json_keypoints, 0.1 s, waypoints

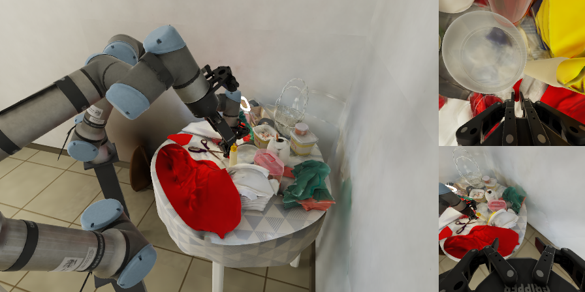R 370 -358 410, 47 2 -88, 3 -100 -1, 87. L 565 1 24, -13 -7 -99, -89 -43 14, 16. Camera 95 -903 820, 35 73 -59, 90 -43 0
{"right": {"points": [314.4, -360.4, 516.6, 369.0, -304.7, 410.8, 371.7, -412.0, 410.1]}, "left": {"points": [580.2, 9.4, 142.4, 549.0, -6.5, 26.3, 581.0, 9.0, 21.1]}}

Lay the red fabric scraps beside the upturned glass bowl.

{"left": {"points": [578.9, 9.0, 138.3, 554.5, -3.3, 21.0, 572.3, 5.3, 18.1]}}
